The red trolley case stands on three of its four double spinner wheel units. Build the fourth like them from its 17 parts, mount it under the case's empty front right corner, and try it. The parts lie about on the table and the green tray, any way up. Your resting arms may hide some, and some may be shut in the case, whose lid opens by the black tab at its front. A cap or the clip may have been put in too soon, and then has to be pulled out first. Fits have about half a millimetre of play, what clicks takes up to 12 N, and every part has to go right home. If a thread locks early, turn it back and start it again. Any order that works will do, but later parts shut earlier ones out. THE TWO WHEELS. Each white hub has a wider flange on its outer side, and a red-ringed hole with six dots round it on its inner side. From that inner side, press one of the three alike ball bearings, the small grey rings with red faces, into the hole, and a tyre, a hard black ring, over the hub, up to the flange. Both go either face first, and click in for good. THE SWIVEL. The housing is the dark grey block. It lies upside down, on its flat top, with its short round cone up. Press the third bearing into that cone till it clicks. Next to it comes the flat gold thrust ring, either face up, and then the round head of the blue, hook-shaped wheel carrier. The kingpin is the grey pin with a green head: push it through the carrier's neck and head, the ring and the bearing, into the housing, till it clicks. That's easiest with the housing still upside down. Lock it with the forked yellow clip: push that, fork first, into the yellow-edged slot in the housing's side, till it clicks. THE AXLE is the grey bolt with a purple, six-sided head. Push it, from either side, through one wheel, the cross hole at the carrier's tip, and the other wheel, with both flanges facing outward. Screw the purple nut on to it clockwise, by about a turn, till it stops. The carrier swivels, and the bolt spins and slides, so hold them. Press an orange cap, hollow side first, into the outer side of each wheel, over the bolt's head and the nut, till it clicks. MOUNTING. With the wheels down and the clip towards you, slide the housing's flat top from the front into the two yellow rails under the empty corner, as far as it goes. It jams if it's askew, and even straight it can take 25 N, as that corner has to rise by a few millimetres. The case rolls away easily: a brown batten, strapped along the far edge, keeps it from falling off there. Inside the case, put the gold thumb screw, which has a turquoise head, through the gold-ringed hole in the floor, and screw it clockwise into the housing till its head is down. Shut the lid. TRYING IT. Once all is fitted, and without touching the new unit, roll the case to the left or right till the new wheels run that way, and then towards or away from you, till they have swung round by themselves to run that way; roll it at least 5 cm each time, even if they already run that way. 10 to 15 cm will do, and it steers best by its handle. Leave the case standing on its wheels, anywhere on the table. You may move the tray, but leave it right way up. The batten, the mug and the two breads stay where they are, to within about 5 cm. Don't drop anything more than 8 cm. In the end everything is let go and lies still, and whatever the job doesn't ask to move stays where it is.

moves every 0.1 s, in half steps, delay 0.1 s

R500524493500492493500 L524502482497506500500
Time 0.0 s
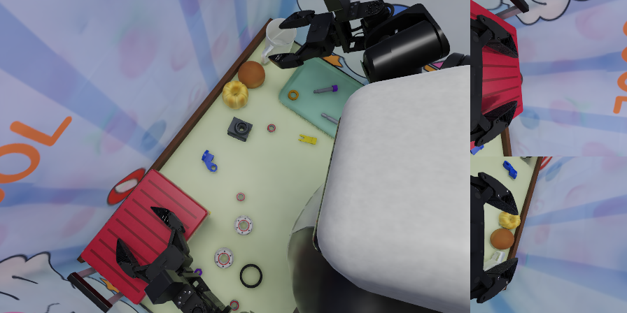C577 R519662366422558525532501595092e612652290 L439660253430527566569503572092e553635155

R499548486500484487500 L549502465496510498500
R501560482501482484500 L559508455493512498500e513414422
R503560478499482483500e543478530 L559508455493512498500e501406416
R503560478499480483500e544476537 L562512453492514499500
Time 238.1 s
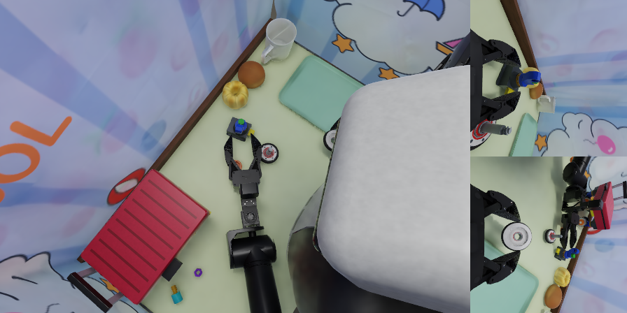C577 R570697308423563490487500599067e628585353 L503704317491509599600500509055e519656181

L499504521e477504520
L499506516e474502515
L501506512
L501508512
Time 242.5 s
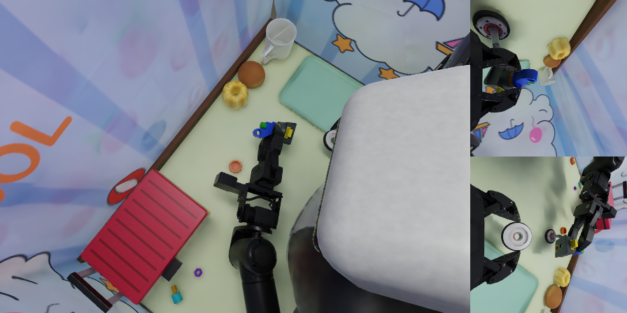C577 R570697308423563490487500599067e628585353 L528685314520521596530406515037e522652169

L534498482484492469490
L535502480484492469490
L531504484486492475490
L520500490489492483490
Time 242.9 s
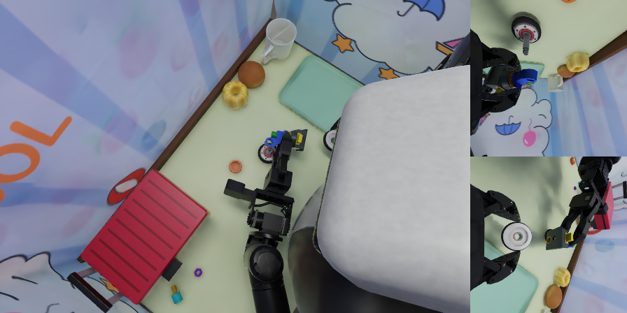C577 R570697308423563490487500599067e628585353 L535689309521530593512405528037e527651166

L509502498497494490490
L496504505
L492508509502496499490
L492506509
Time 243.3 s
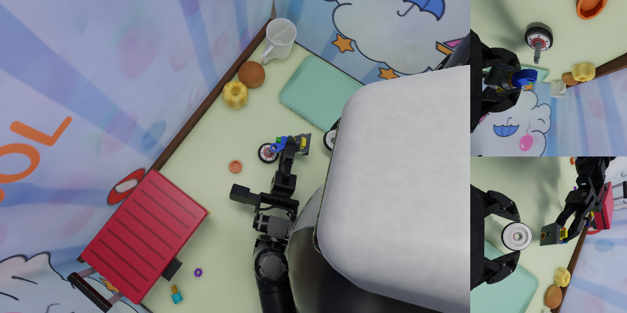C577 R570697308423563490487500599067e628585353 L538692307522533592505405532037e530650165

L491502512
L493502510502498499490
L493500510
L493496510
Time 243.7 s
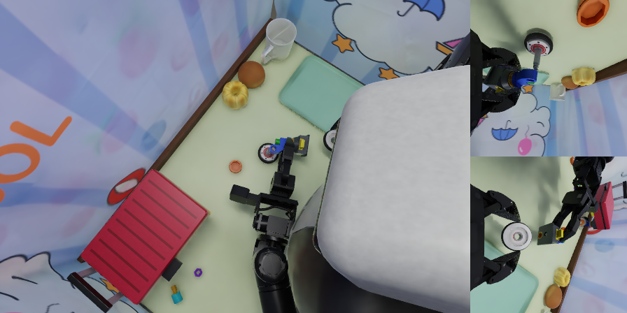C577 R570697308423563490487500599067e628585353 L538696307522534592505406534037e530650166

L493492510
L493490513e488504504
L493488513e487504503
L494486509
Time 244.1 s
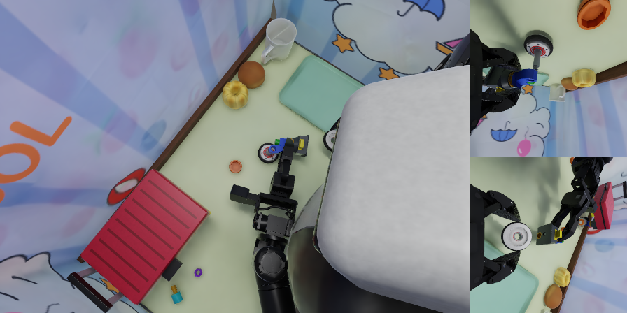C577 R570697308423563490487500599067e628585353 L538697307522534592505406533037e529650166

L493486508
L492486509
L493486510
L496488508
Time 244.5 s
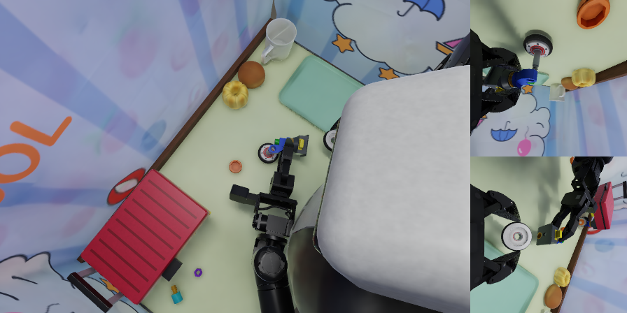C577 R570697308423563490487500599067e628585353 L537696308521533592505406533037e528651166

L498492504
L498496504
hold
hold
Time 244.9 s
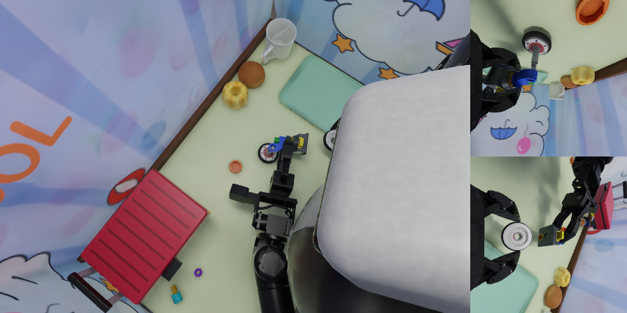C577 R570697308423563490487500599067e628585353 L537695308521532592504405532037e528651166

hold
hold
L498506501
L496512501
L496512501
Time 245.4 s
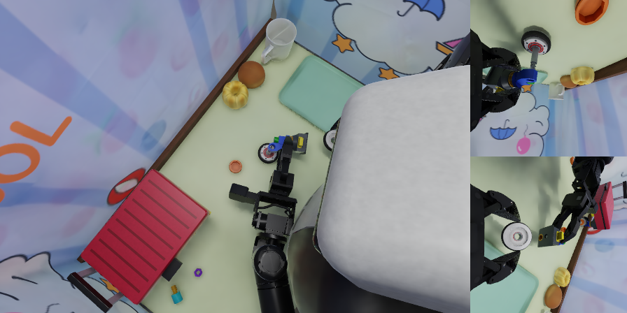C577 R570697308423563490487500599067e628585353 L537696309521532592504405532037e528651166

L498508501
L498504501
L497502500
L499502498
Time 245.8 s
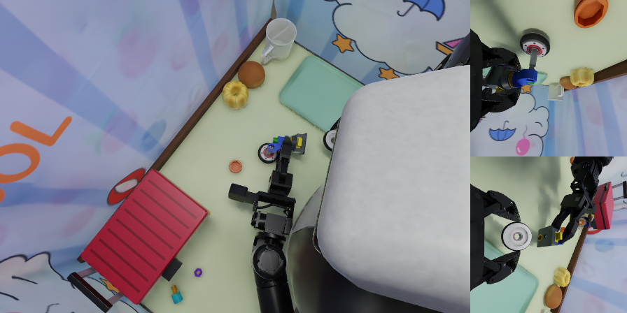C577 R570697308423563490487500599067e628585353 L537697309521532592504405532037e528651167

L502504499
L503504500
L501504502
L500502503
L496502501
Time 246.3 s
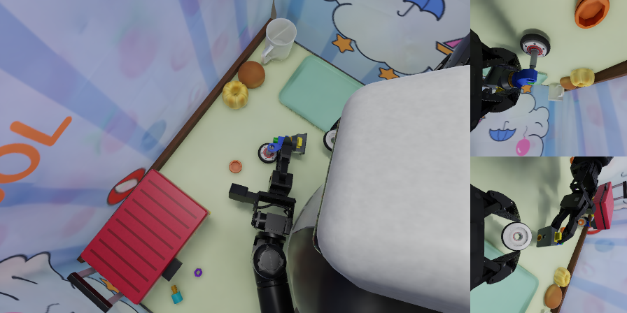C577 R570697308423563490487500599067e628585353 L537697309521532592504405532037e527651167

L496502498e486500498
L498502497e486500495
L504504495
L506504498
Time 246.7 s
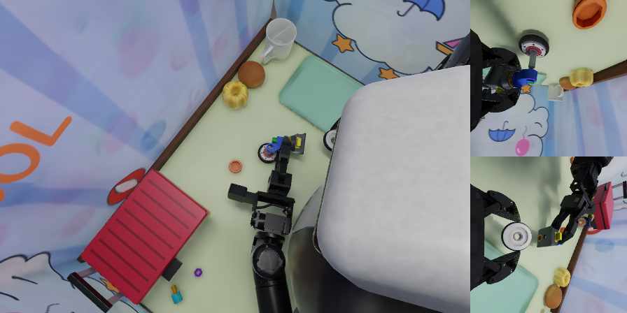C577 R570697308423563490487500599067e628585353 L536698309521532592504405532037e526651167

L503504500
L501504502
L497502502
L496502501
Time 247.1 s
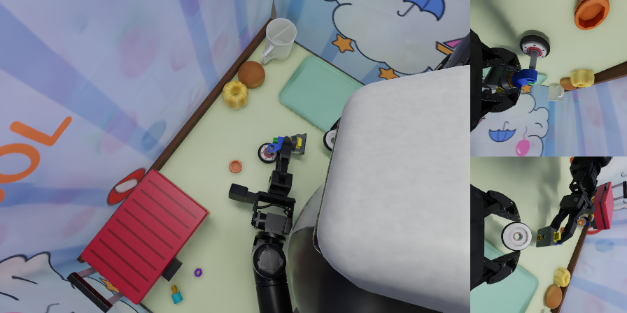C577 R570697308423563490487500599067e628585353 L537698309521532592504405532037e526651167

L499502498
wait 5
L502504499
L502506499498500501490
L500508500
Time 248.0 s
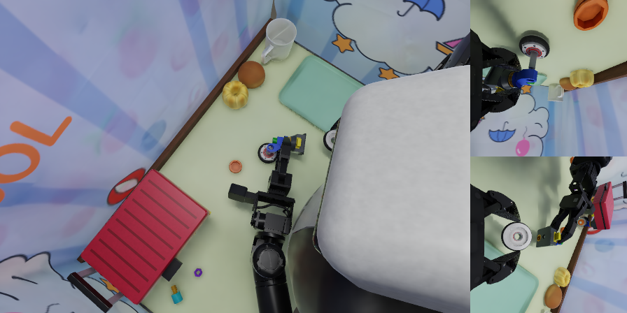C577 R570697308423563490487500599067e628585353 L536699309521533592505405532037e526651167

L501506502
L500504500
hold
L501500502
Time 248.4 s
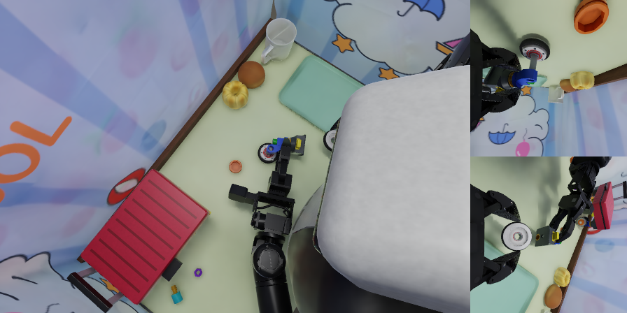C577 R570697308423563490487500599067e628585353 L537700308521533592505406533037e526651167

L501502502
L502502503
L502500506
L499500506
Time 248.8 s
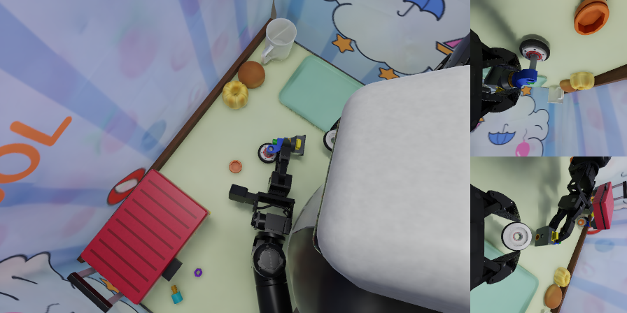C577 R570697308423563490487500599067e628585353 L537701308521533592505406533037e526651167

L495500504
L497500500
hold
L502500499
L503500500e492500499
L502500503e490502500
